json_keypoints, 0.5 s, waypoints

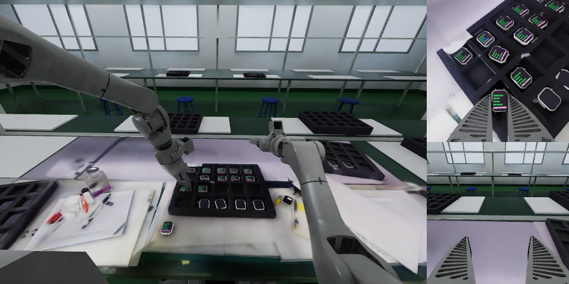R 515 -228 118, 90 -1 -43, 0 -100 1, 119. L 282 137 34, 19 -19 -96, -68 -73 1, 30. Base. Camera -240 24 553, 86 0 -51, 0 -100 1
{"right": {"points": [407.1, -227.1, 169.9, 515.5, -158.3, 117.5, 515.3, -297.5, 118.9]}, "left": {"points": [258.8, 159.5, 149.4, 264.5, 119.1, 33.8, 298.7, 155.5, 33.6]}, "base": [0.0, 0.0, 0.000]}

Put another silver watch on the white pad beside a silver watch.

{"right": {"points": [407.2, -227.2, 169.7, 515.6, -158.3, 117.2, 515.3, -297.5, 118.6]}, "left": {"points": [262.8, 164.6, 150.2, 263.3, 124.8, 34.7, 299.9, 152.5, 34.4]}, "base": [-0.7, 0.0, -0.001]}
